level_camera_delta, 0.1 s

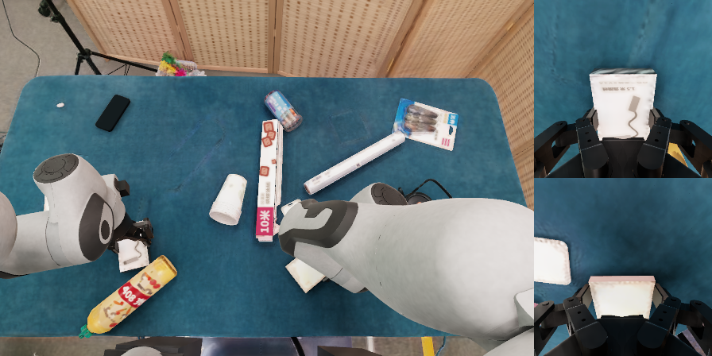R 125 838 112, -24 95 -18, 60 0 -80, 74. L -315 830 152, 5 98 -20, 97 0 25, 59. Camera 853, 1 93 37, 100 -1 0

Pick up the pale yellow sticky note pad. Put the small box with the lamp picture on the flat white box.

R500500500500500500460 L500499500500500501460
